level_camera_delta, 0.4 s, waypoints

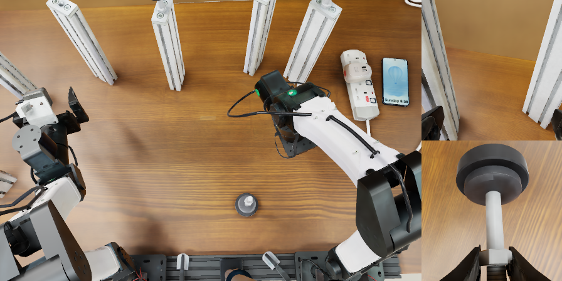R 194 824 269, 27 96 8, 32 -1 -95, 20. L -380 742 348, -27 22 94, 96 -2 28, 93. Camera 911, -2 95 31, 100 2 0

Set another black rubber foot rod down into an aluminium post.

R551523518521502438480 L425491485502486502501
